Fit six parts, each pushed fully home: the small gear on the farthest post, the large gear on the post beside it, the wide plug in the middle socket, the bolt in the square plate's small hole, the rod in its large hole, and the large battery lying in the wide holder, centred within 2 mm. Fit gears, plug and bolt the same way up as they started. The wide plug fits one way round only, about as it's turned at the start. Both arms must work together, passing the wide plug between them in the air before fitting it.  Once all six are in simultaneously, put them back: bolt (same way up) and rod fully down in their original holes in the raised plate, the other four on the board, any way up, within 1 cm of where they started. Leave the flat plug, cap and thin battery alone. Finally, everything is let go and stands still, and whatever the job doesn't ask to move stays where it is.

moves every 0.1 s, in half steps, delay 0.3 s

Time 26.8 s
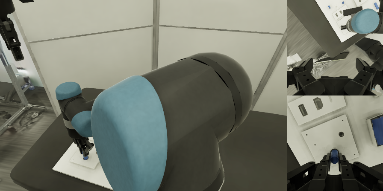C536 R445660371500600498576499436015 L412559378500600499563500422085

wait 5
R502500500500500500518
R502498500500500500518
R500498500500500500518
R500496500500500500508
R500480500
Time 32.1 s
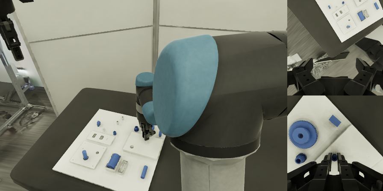C536 R506664394500600500543500410012 L412559378500600499563500422085

hold
hold
hold
hold
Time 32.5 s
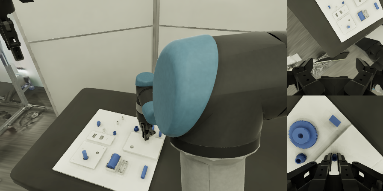C536 R506664394500600500543500410012 L412559378500600499563500422085

hold
R500498500
R498492502
R498488502
R498482502
R498476502
R498476502
R500478500
R477452494493488495490
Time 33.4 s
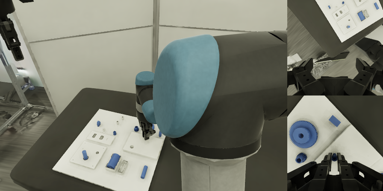C536 R506663394500600500543499410012 L412559378500600499563500422085

R455422485484474488490
R460432490486478490490
R483466497495490495490
R500492502
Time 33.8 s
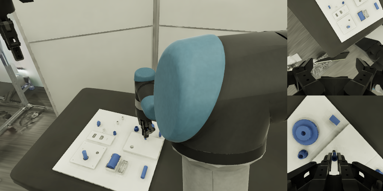C536 R502655393504600495549494413012 L412559378500600499563500422085

R500494502
R498494502
R498494502
R500494500
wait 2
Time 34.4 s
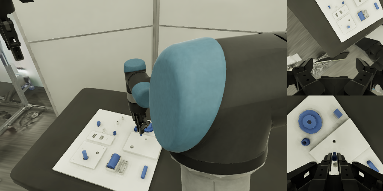C536 R500651392506600493553490416012 L412559378500600499563500422085

hold
hold
R473504498496496501490
R403516489489486496490
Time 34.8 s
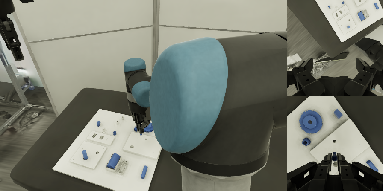C536 R500651392506600493553491415012 L412559378500600499563500422085

R318532466482474491490
R267548437477468485490
R276552418479468483490
R341542428486478486490
R425526459493488493490
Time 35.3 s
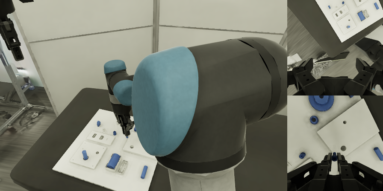C536 R474655387512598485563481424012 L412559378500600499563500422085

R482512489
R500508500
R500506500
R500508500
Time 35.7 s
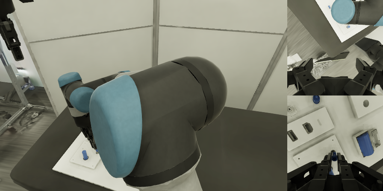C536 R454659378520596481568473432012 L412559378500600499563500422085

R500506500
hold
hold
hold
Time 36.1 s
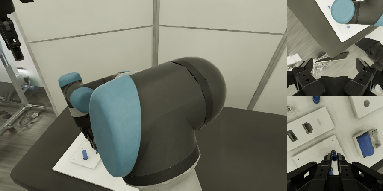C536 R454660378520596481569472433012 L412559378500600499563500422085

R500502500498502500490
R502506498496502503490
R502508498
R500508500
R500506500
R500506500
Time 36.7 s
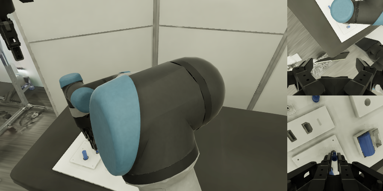C536 R454661378519596479568472432012 L412559378500600499563500422085

R500504500
R500504500
hold
R500502500
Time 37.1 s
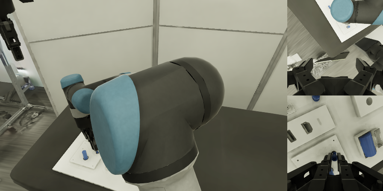C536 R454662378518596479568472433012 L412559378500600499563500422085

R500502500
R500502500503500504490
R500502500507500509490
R502500498512500512490
R502498498514500514490
R502498498517500516490
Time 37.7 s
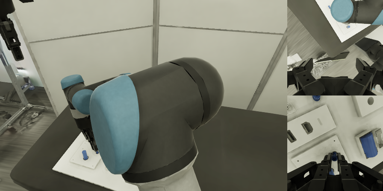C536 R454663378516597480569474432012 L412559378500600499563500422085

R502498498510500511490
R502496498510500511490
R502496498507500509490
R502496498512500510490
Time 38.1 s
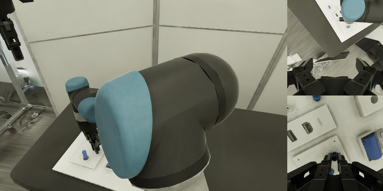C536 R455663378508599489570486430012 L412559378500600499563500422085

R502498498509500509490
R502496498510500511490
R502496498507500509490
R502496498505500505490
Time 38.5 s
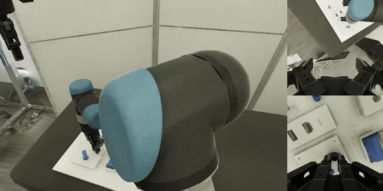C536 R455663377503600494571493430012 L412559378500600499563500422085

R502498500
R502498500
hold
R500498500
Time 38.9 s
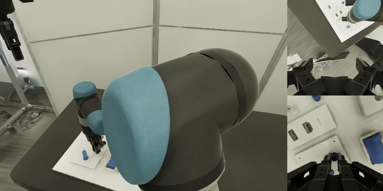C536 R455664377500600497571498430012 L412559378500600499563500422085

hold
R500500500
hold
R500502500
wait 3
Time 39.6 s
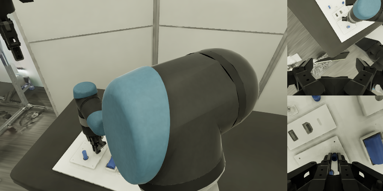C536 R455664377499600497571499430012 L412559378500600499563500422085

hold
R500500498500500500518
R500498498500500500518
R500498500500500500518
R500498500500500500508
R500486500
R500474500
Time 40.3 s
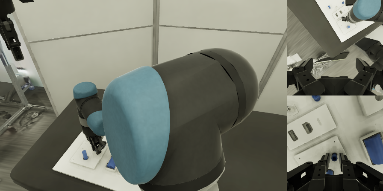C536 R455664377499600497571499430030 L412559378500600499563500422085

R517442516504498499500
R536418533506496499500
R531434530506496499500
R512468514
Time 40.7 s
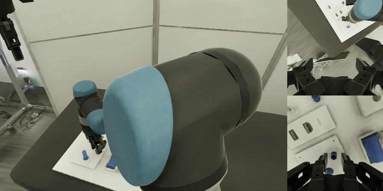C536 R456662377500600497571498430030 L412559378500600499563500422085

R498494502
R498494502
R498496502
R498496502
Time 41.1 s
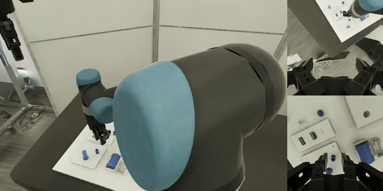C536 R460653381500600500572500431030 L412559378500600499563500422085

hold
R539510542
R632538631
R724562700
R673550645
R625536588
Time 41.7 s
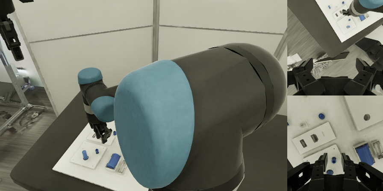C536 R467654389500600500572500431030 L412559378500600499563500422085

R549518531
R538516522
R502508500
R502508500
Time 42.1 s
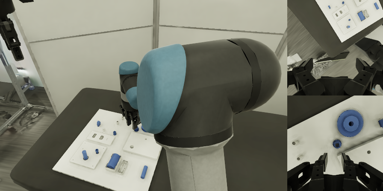C536 R495661411500600500572500431030 L412559378500600499563500422085

R502506500
hold
hold
hold
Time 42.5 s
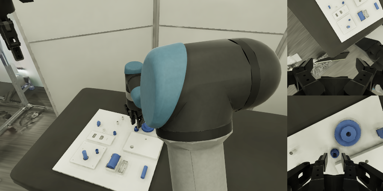C536 R495662411500600500572500431030 L412559378500600499563500422085

hold
R500508500
R500514500
R500518498
R500516498
R500512498
R500508498
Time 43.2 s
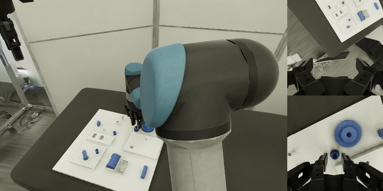C536 R495663411500600500572500431030 L412559378500600499563500422085

R500504498
hold
hold
hold
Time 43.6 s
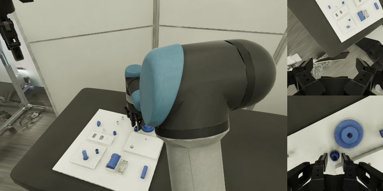C536 R495665411500600500572500431030 L412559378500600499563500422085

R500502498500500500470
R500502500500500500470
R500502500500500500474
R500500500500500500486
R500500500500500500486
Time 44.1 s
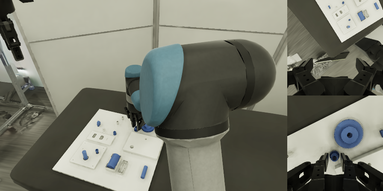C536 R495665411500600500572500431014 L412559378500600499563500422085

R500500500500500500486
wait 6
R500498500
hold
R500494500
R500488500
R482456517500516500490
R467422536500532500490
R471432533500528500490
R486466514502512500490
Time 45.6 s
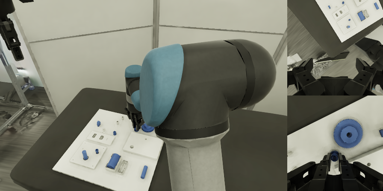C536 R495665411500600499572500430014 L412559378500600499563500422085

R496492501
R496492503
R498490502
R498490502
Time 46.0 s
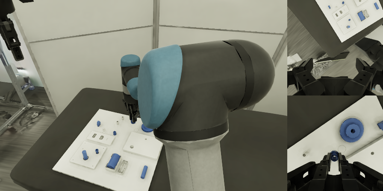C536 R491657415500600499562499421014 L412559378500600499563500422085

R498492500
R498496500
R500496500
hold
